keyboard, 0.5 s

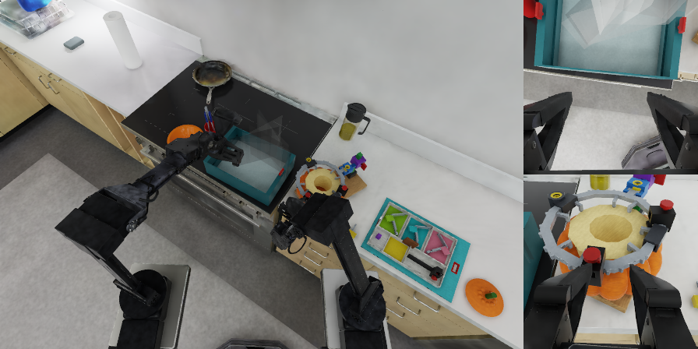R 180 918 432, 54 33 78, 83 -2 -56, 38. L -108 778 536, 21 88 43, 90 -1 -43, 78. Camera 1082, 1 86 51, 100 -1 0

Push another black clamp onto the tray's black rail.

R> a3 f1
